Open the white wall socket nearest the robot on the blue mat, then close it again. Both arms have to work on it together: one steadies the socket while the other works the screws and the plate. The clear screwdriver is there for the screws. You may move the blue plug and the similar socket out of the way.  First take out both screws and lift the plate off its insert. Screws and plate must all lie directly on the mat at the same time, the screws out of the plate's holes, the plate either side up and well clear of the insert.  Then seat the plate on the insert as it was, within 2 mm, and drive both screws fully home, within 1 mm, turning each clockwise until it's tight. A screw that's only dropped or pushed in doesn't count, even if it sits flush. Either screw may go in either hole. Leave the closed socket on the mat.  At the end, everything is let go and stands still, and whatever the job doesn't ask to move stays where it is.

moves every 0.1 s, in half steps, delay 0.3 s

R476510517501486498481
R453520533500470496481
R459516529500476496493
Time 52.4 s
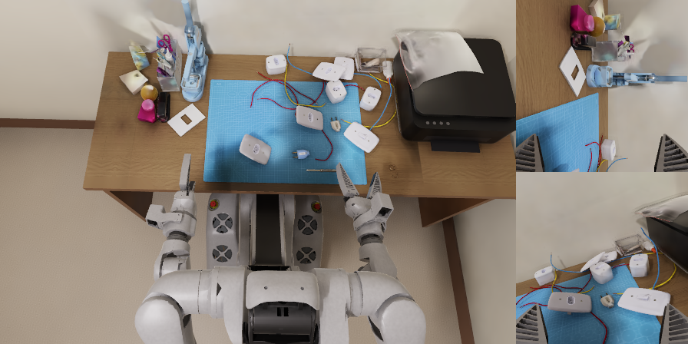C571 R583763347503533594595527487119e582728181 L453767348502537593502407537119e464730183

R458512531500474496500
R446518538499466497500
R464512529500476496500
R464510529500476496500
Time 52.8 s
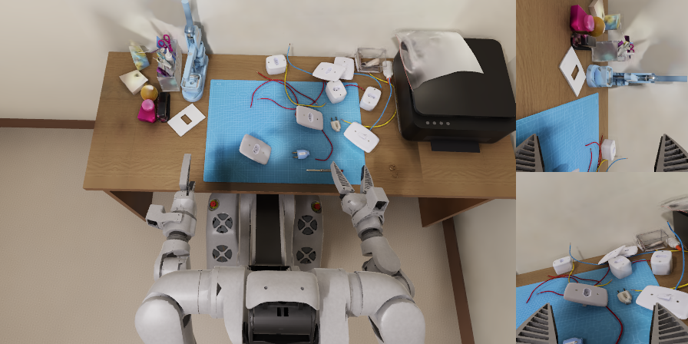C571 R576767351489534593597525502099e589734186 L453767348502537593502407537119e464730183

R448516535498468495500
R445518540496464494500e586530594
R445514540495462493500e587524604
R448514539495462491500
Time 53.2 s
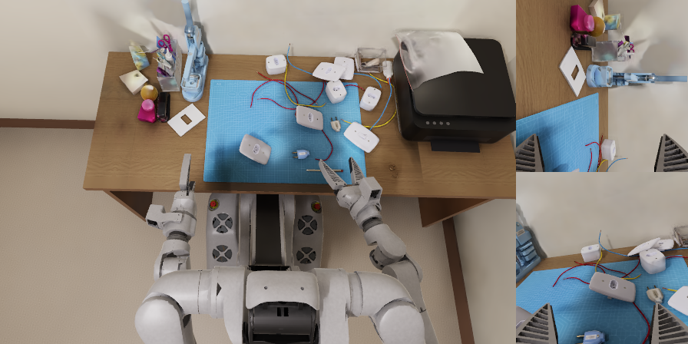C571 R567771357471536589595523521099e600741197 L453767348502537593502407537119e464730183

R450510538495464491500
R450512536494464490500
R452510535492464489500
R455508534492466489500
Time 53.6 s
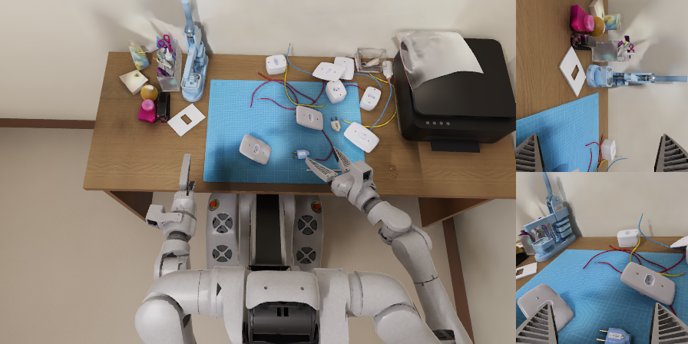C571 R555775364451541577587521545099e616746218 L453767348502537593502407537119e464730183

R459504534492466489500
R464500534490466489500
R468494538491468487500
R471486542492470485500
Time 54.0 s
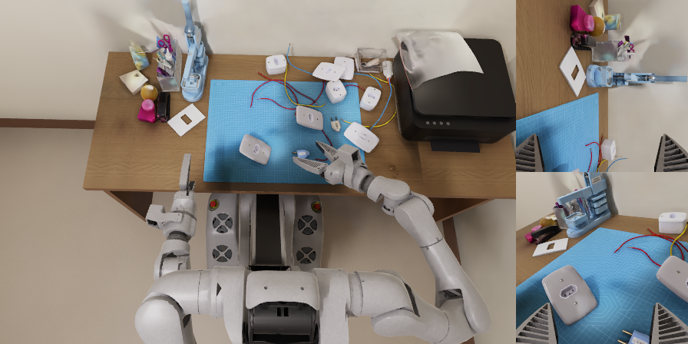C571 R544780368436550558574521564099e626744242 L453767348502537593502407537119e464730183

R473480542492470485500
R476476546494472486500
R474470545493474488500
R481470535496484494500
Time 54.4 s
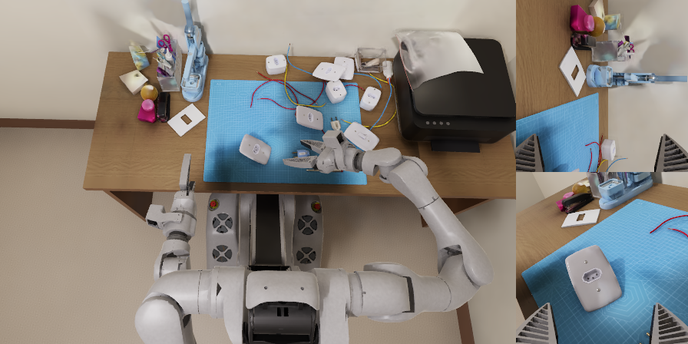C571 R535785369429561534558524578099e630739268 L453767348502537593502407537119e464730183

R481472531498486495500
R481496513491484491500
R480486519493484492500
R486484520497490496500
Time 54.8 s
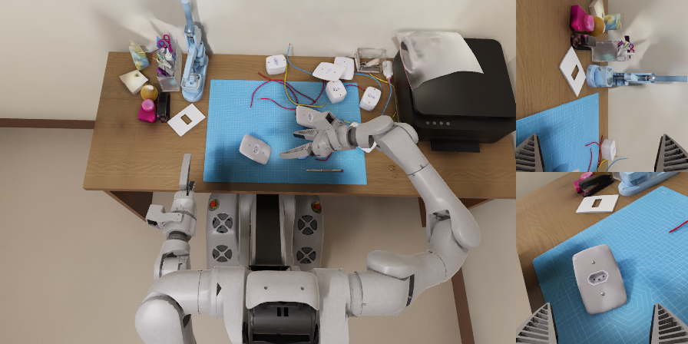C571 R531784374429569517546526585099e624735289 L453767348502537593502407537119e464730183

R489486514497492496500
R488496506495490493500e484470543
R487494509495490493500e480466546
R488484516495490496500
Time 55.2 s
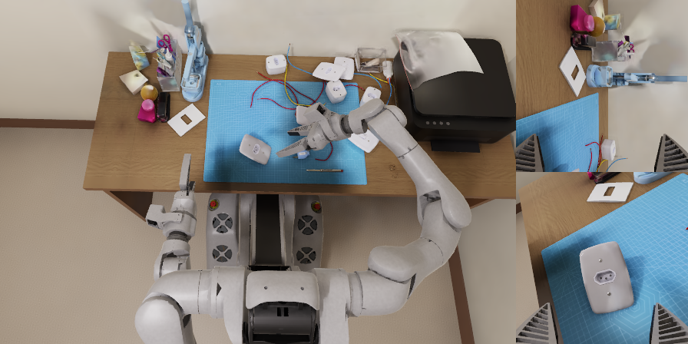C571 R527784375431573507539529587099e619731300 L453767348502537593502407537119e464730183

R487488514495490496500
R489490510497492496500
R492492507
R497496505
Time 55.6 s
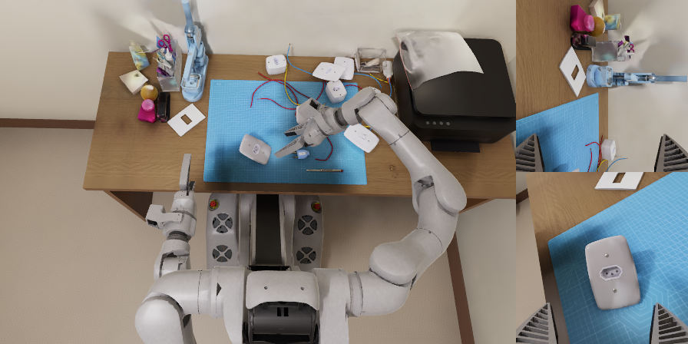C571 R526784375435576497534533588099e615727307 L453767348502537593502407537119e464730183

hold
hold
hold
hold
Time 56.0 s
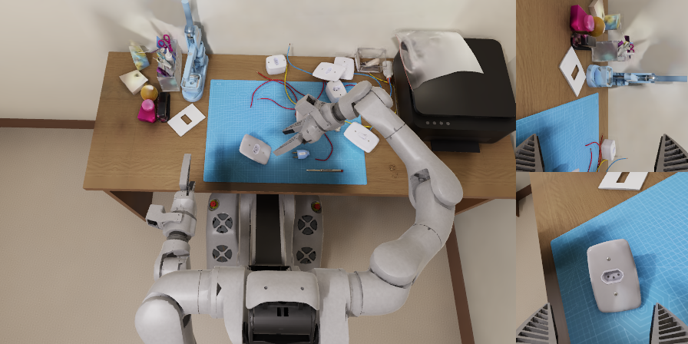C571 R524783376436576495532533589099e613725311 L453767348502537593502407537119e464730183

hold
R496500500501498498500e498496504
R480500499504496497500e496490509
R462496501510492498500e495480515
R444490497512486497500e494468522
R436488498515484496500e493456528
R431486500520484496500e493448528
R435486502520486494500e495440529
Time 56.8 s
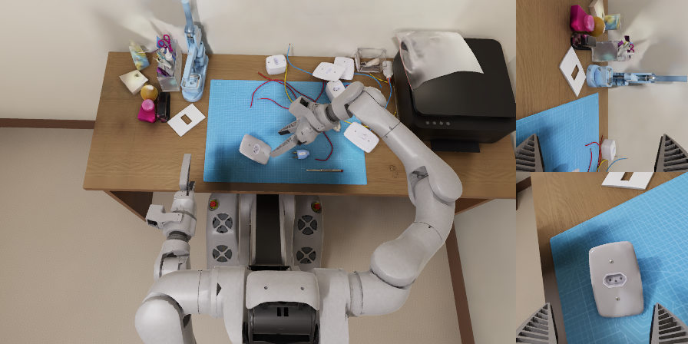C571 R520785375438578495529529591099e612722313 L453767348502537593502407537119e464730183

R446490501519490493500e496432527
R461492508519496493500e500426522
R476494513517500493500e500424518
R494496517515504492500e500424513
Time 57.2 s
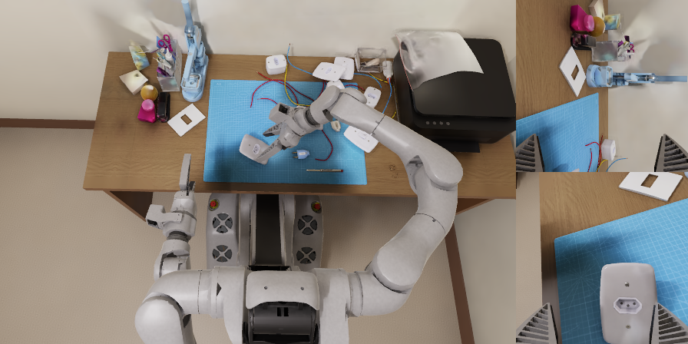C571 R508787373443582497521518596099e611712318 L453767348502537593502407537119e464730183

R509498522515508492500e503428508
R520496527513510491500e503434504
R525494527511510492500e501444503
R522494524508508493500e502458501
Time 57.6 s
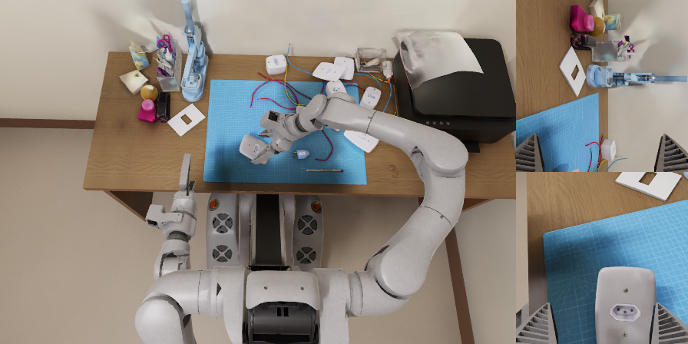C571 R506791373448585506523507597099e612698321 L453767348502537593502407537119e464730183

R513494515506506496500e501474498
R502494505e503488499
R498496499
hold
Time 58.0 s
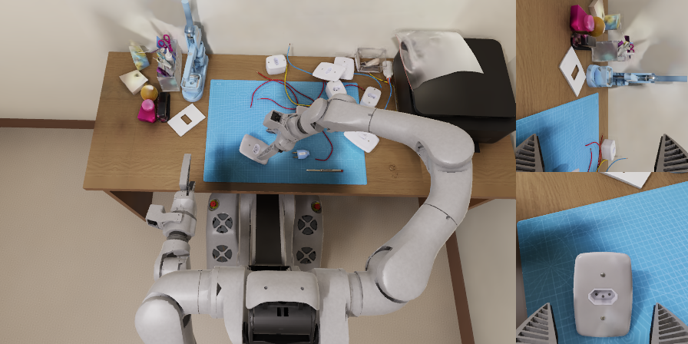C571 R511792378454588515530500596099e612689321 L453767348502537593502407537119e464730183

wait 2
R489520499
R481540502
R478554500498498499500
R480552499
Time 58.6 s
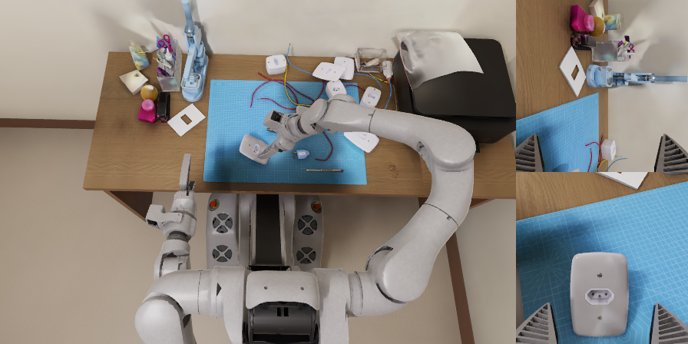C571 R511792379455588516530498595099e612688321 L453767348502537593502407537119e464730183

R485544499
R489536499
R491530500
R491524500
